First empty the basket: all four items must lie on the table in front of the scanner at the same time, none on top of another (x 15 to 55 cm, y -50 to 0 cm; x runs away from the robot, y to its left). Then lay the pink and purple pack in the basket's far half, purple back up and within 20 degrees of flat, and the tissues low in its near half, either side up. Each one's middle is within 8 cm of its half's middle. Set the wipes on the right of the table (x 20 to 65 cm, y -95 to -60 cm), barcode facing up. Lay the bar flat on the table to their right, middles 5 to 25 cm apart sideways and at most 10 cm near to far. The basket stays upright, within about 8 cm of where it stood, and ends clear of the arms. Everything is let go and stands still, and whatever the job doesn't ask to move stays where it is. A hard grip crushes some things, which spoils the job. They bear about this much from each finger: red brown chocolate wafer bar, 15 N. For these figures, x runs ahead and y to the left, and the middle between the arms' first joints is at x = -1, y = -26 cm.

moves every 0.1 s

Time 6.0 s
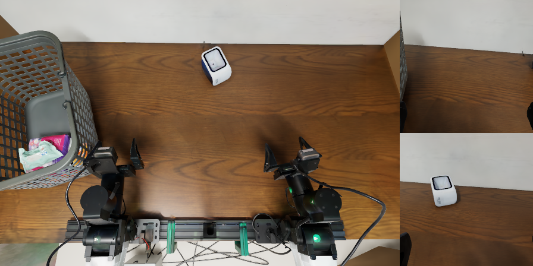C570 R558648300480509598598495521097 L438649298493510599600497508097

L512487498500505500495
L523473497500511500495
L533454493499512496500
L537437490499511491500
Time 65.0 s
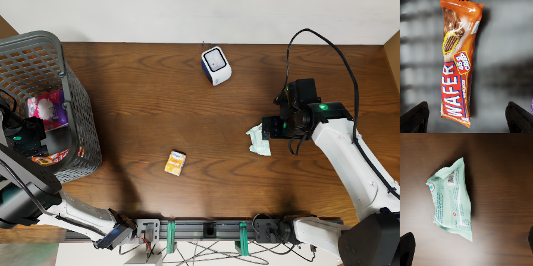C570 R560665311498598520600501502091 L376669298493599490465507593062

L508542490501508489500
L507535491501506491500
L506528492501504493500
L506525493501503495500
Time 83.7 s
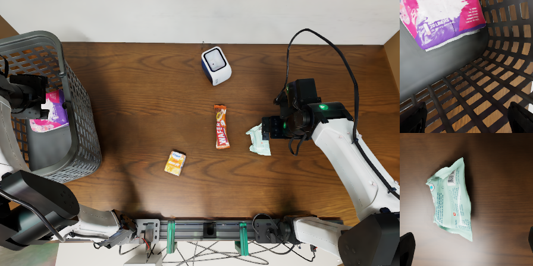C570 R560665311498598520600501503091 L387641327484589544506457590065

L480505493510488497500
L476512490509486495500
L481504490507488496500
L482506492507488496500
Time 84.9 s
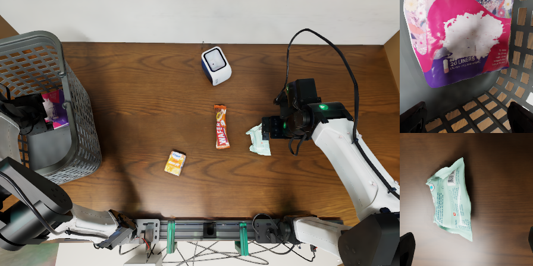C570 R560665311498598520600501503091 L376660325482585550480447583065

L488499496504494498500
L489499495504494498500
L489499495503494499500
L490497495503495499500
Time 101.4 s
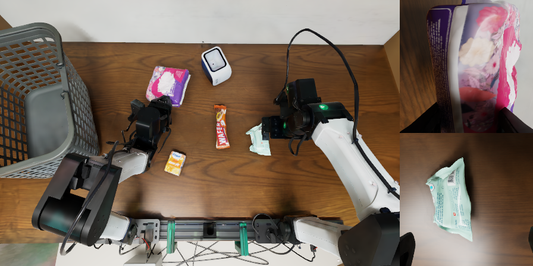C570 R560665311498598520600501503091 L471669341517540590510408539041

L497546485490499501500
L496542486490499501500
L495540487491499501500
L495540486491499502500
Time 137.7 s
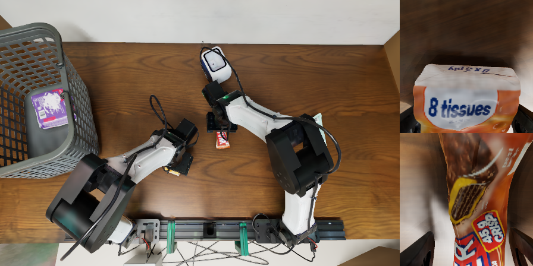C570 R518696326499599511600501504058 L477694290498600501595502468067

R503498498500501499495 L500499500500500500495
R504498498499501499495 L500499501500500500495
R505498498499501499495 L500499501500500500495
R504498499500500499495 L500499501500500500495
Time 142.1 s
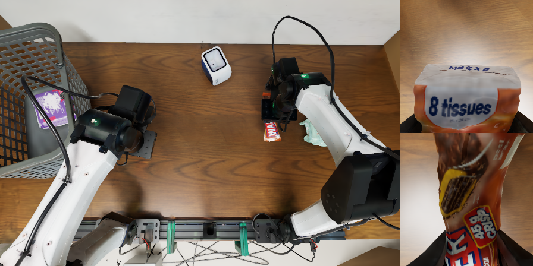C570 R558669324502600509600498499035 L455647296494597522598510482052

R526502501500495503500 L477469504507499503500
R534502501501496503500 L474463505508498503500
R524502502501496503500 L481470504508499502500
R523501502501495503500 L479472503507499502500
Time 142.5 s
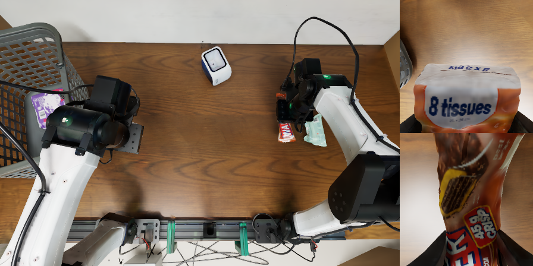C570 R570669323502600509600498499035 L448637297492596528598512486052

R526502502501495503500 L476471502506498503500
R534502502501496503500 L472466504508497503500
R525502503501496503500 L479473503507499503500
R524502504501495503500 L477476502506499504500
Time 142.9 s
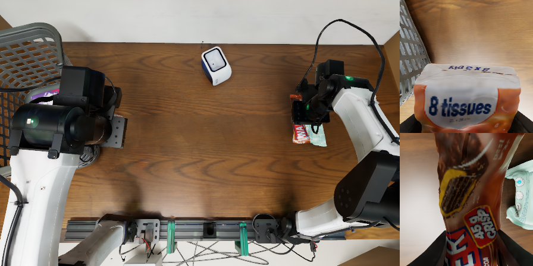C570 R581669322502600509600498498035 L442629299489594534599515492052

R526502505501495503500 L473475501505498504500
R535502506501496503500 L468470503506497504500
R525502508501496503500 L476478503505498503500
R526503510501496503500 L475484504503499503500
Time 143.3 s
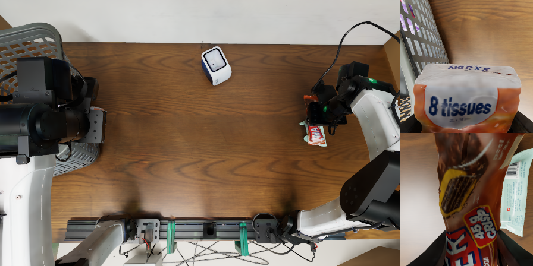C570 R593668321502599510600498499035 L432619300483590540598518499052

R528506510500495504500 L470486503502498503500
R537507509500496504500 L465483504502497503500
R527507509500496503500 L476487502
R526507510500495503500 L475493503500499500500
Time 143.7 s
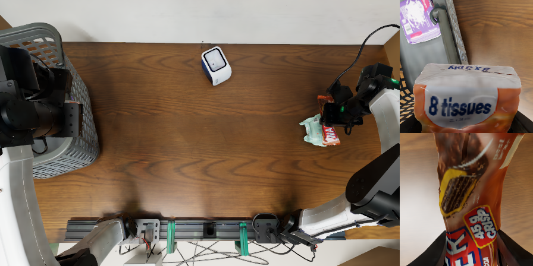C570 R605668320502599510600498499035 L420614301477589540597522506052

R529507511500495504500 L470499502499498499500
R538508510500496504500 L463501503498496499500
R529508509500497503500 L475501503
R528508509501496503500 L477507503498500498500
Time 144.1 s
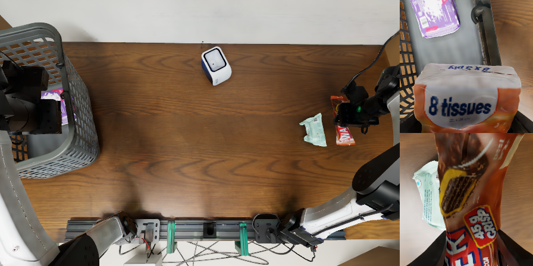C570 R616668320502600510600498499035 L410615301474590536597523512052

R531508510501496504500 L475514502497499497500
R539509510501497504500 L468519503496497496500
R529510510501497504500 L476516505498499497500
R528513510501496504500 L481522504497499496500
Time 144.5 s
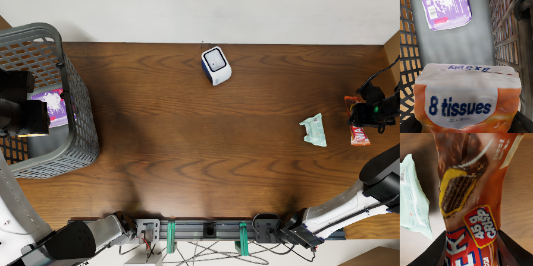C570 R628668320502600509600499499035 L399620301475592531596521517052

R530515510501496504500 L483528503497499495500
R539518510501497504500 L480539501494497493500
R529518508501497504500 L486536500493498493500
R522528509501496504500 L489539500493499493500
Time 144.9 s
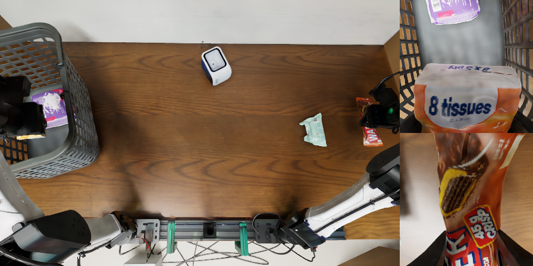C570 R639670319501600509600499499035 L393628302477594525596519520052

R517537510502496504500 L489540500494498493500
R520545510502497504500 L487548498493497492500
R515538508501498504500 L492539498494498492500
R506539507500498505500 L494539497494498492500
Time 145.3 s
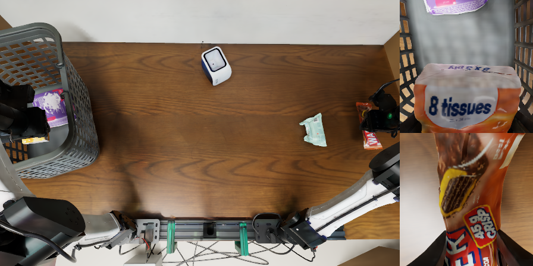C570 R645678319501600509600499500035 L389638302480596519596516522052

R502541510501498504500 L493541498495498492500
R499547508501498504500 L490549498493497491500
R494545503499498506500 L495541497494498492500
R491541501498498507500 L496540497494498492500
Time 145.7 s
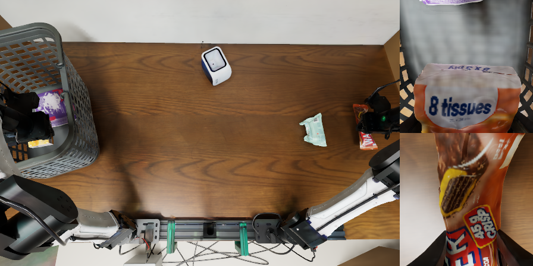C570 R647685321503599511600497501035 L385649302485598513596512525052

R493536502499498506500 L495541497495498492500
R494535503500499506500 L492549496494497491500
R493533502499499506500 L497541495494498491500
R492529501499499506500 L498540494495498491500
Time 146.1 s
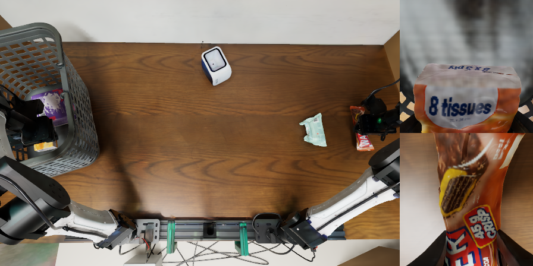C570 R647689321503599511600497501035 L381661303490599506596508527052

R493525502499499506500 L497541495496497492500
R493522503499499506500 L497549494495497491500
R493522503499499506500 L501542492495498491500
R494521503500499505500 L504537493496498493500
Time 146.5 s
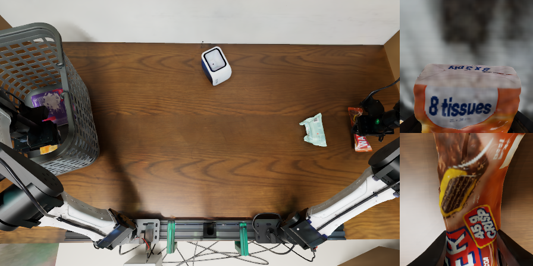C570 R647691321501599510600499501035 L378671302494600502595505529052

R495517503500499504500 L504531495498499495500
R497508504 L505532494498499495500
R498503503 L507531492498499494500
R499501502 L507525492498499495500
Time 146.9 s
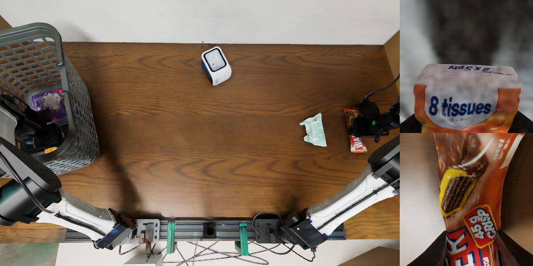C570 R645695321497600510600502502035 L378678303495600501595505530052

L507522493499499495500
L507520494499499495500
L508521493499499495500
L508521493499499495500
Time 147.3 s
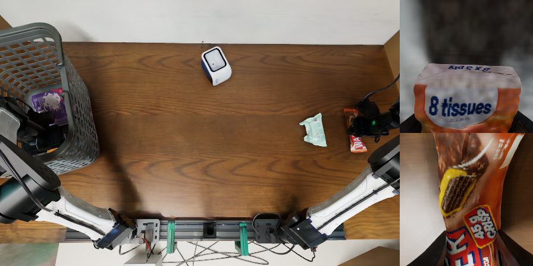C570 R645695321497599510600502502035 L377681303495600501595504530052

L508521492499499495500
L508520493499499496500
L508518492498499496500
L508515492498499495500
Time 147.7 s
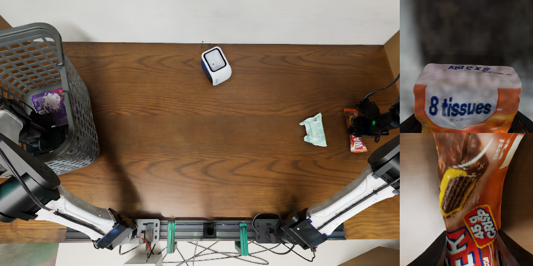C570 R646695321498599510600502502035 L377684303495600501595504530052

L508513493499499496500
L507512493499499496500
L508511493499499496500
L507510494499499496500
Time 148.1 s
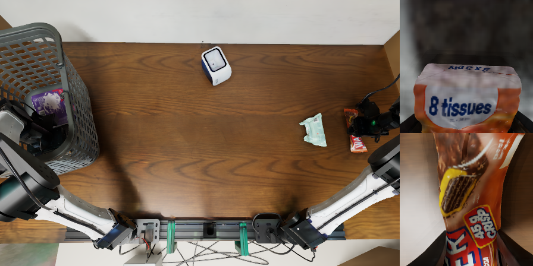C570 R646695321498599510600502502035 L378685302496600501595503530052

L506508495499499496500
L503506497
L502503498
L502502499
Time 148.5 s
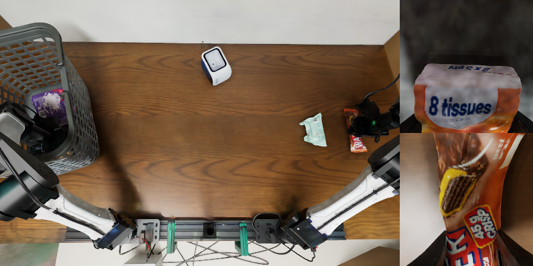C570 R646695321498599510600502502035 L379687301499600500595501531052

hold
hold
hold
hold
R500500500500500500524 L500500500500500501524
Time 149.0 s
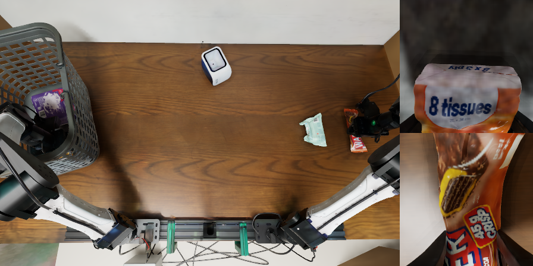C570 R646695321498599510600502502040 L379687301499600500595501531058

R500500500500500500524 L500500500500500500524
R500500500500500500513 L500499500500500500512
hold
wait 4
L499484501
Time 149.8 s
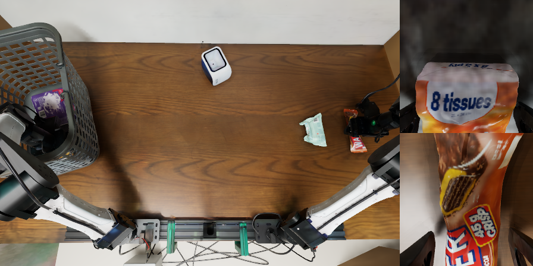C570 R646695321498599510600502502058 L380687300500600499595500531075

L499469501
L496465505
R500492499 L492456510506501507500
R500485498 L496448509508502508500
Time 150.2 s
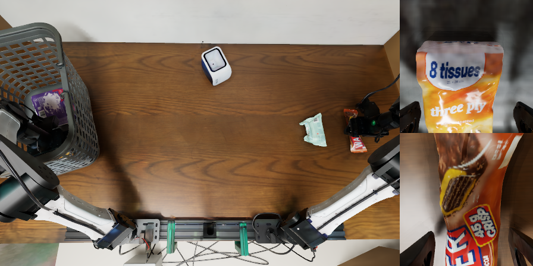C570 R646695321498599510600502502058 L381683299503600496595498531075

R501478498 L498440509510503509500
R503477500 L496449511509503509500
R506465502503500497500 L501443509511505510500
R505453500504500497500 L508435506511507510500
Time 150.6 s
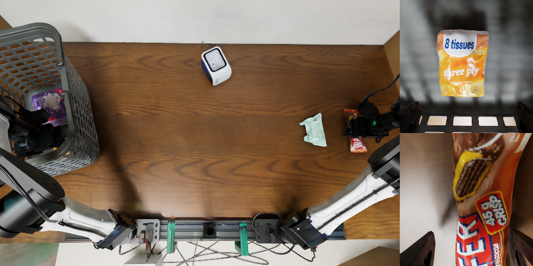C570 R643694319493600506600506502058 L382668298497600502595502530075

R501439498507500496500 L514421505513509512500
R498428496511501495500 L515414508516510514500
R490422492516501495500 L517415507517510514500
R478427485517501497500 L519419505516511512500
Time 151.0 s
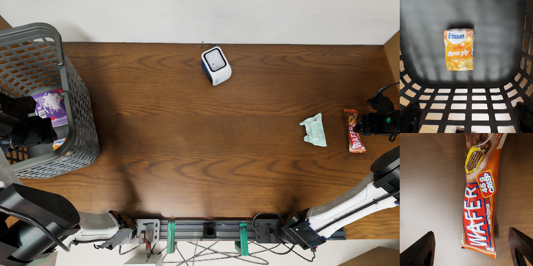C570 R641676317497599514600503502058 L387644298487598515596509525075

R470435481516500500500 L525423505515512511500
R469439483516500500500 L530425505515512511500
R475451487514500501500 L536439505513512509500
R480462490512500501500 L539453505512512508500
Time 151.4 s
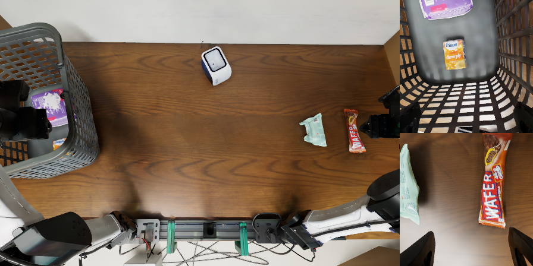C570 R634660312499596528600501502058 L396625299482594528598514516075

R483471491509500502500 L541464504510511506500
R487480492506500502500 L530474502507507504500
R491484495505500501500 L531482500506506503500
R493488496503500501500 L536487501506507503500
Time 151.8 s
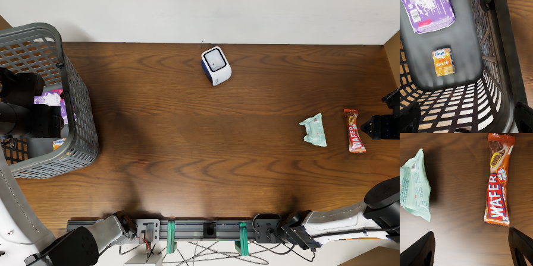C570 R631656311497595532600502503058 L407619300483592535598516507075

R494489496 L544490500505508502500
R495489496 L532494497504505502500
R496489496503501500500 L530499497502504501500
R497490497503501499500 L534503497501505500500
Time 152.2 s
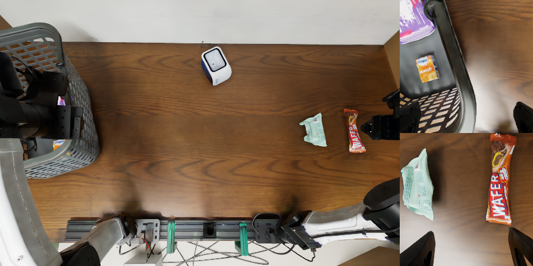C570 R630655310497594533600502502058 L420618301487591539599515498075

R498493498 L541504498501506500500
R499498499 L529501497502503500500
L528501497502503500500
L531503497502504500500
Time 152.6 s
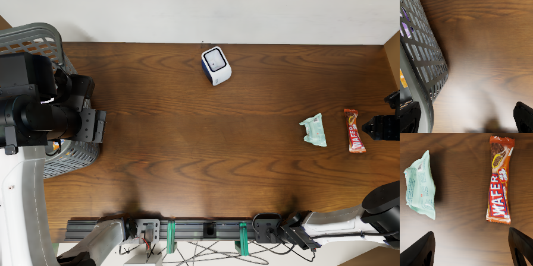C570 R630653310498594534600502502058 L432621301492592538599513490075

L539505497502506499500
L528502497502504500500
L527502497502503500500
L531504498502504499500
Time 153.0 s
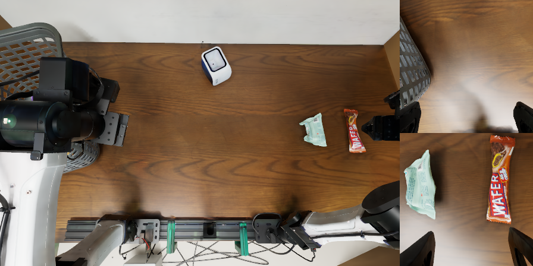C570 R630653310497594534600502502058 L444623300497593538598510482075

L538506497502506498500
L527503497502504499500
L527503496502503499500
L532504497502504499500
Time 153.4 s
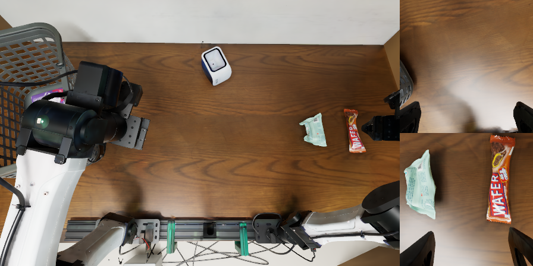C570 R630654310497594534600502502058 L454625300502593537597508476075

L538507497501506498500
L527505498501503499500
L527508499500503499500
L529509499500504499500
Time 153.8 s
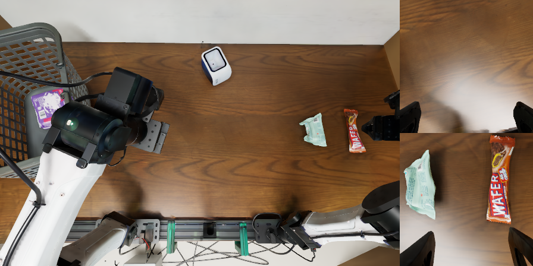C570 R630653310498594534600502502058 L467627299508593537595504468075

L531509499500505499500
L526508498500504500500
L518505499
L514505499501502500500
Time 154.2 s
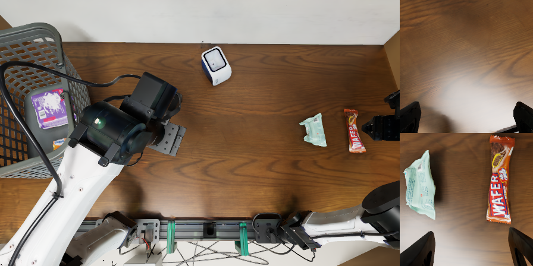C570 R630653310498594534600502502058 L475630299512593535593502463075

L512504500
L512504500501502500500
L511504500
L510504500501502501500
